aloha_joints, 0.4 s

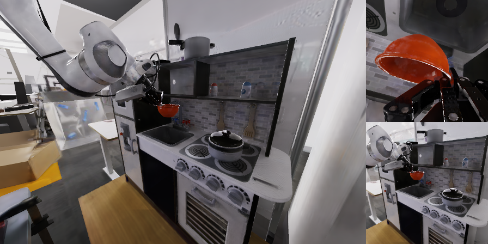R joints 23 11 -27 -136 -31 191 12, 655 29 234, 68 1 -73, -23 95 -21, 8. Camera 281 -414 324, 75 60 -29, 62 -78 -1
[0.409, 0.191, -0.465, -2.382, -0.546, 3.330, 0.211, 0.10]

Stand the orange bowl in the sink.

[0.335, 0.552, -0.359, -2.179, -0.508, 3.359, 0.273, 0.00]
